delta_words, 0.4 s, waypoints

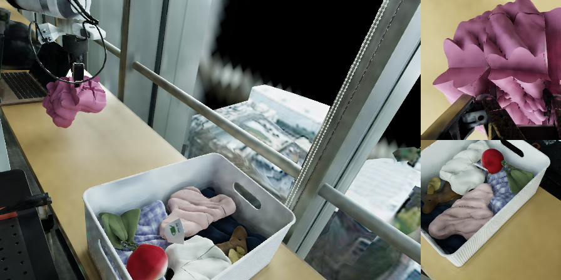R -384 377 883, 0 100 2, -50 -2 86, 47. Camera 554, 11 48 87, 97 -22 0

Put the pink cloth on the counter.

R left 34 down 56 away 37 tipnear 1 cw 2 close 39
